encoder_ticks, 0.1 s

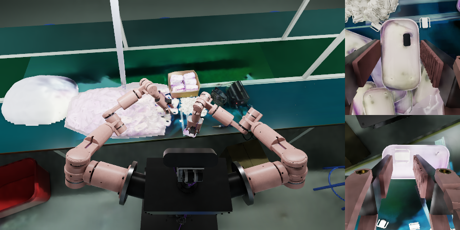R joints -31 96 49 -60 39 102 -107, 356 -80 27, 0 0 -100, 29 96 0, 26. L joints -146 -95 132 -53 -56 73 42, 503 56 72, -1 -47 -88, -100 1 0, 47. Camera -166 50 1214, 48 0 -88, 0 -100 0
1696,3141,2603,1362,2494,3211,835,26,384,968,3549,1443,1408,2875,2527,47

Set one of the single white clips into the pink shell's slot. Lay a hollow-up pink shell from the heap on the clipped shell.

1712,3098,2620,1280,2532,3282,860,25,387,962,3553,1436,1406,2881,2539,44
